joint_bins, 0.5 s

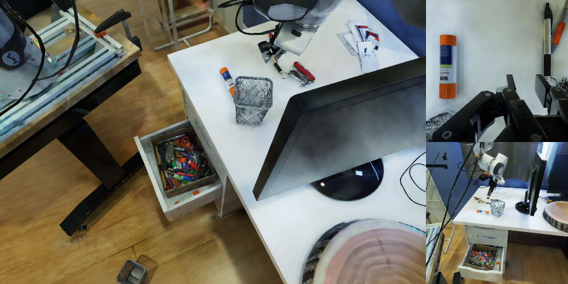R joints 16 52 32 -90 -9 128 73, 446 493 98, -30 13 -94, 44 90 -1, 30. Camera 692 -46 666, -30 35 -89, 75 66 0

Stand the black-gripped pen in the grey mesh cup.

135 140 127 151 127 118 128 87
